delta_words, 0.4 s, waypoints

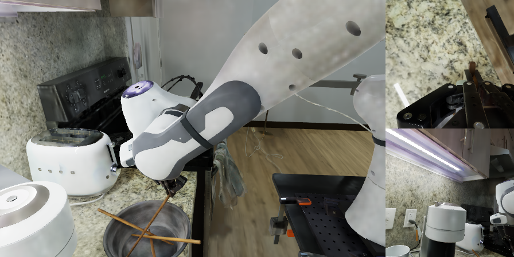R -63 451 551, 14 96 25, 85 2 -53, 7. Camera 491, 0 41 91, 100 0 0

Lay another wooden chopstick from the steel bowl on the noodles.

R right 8 up 78 away 12 tipnear 16 cw 4 tipleft 10 close 7
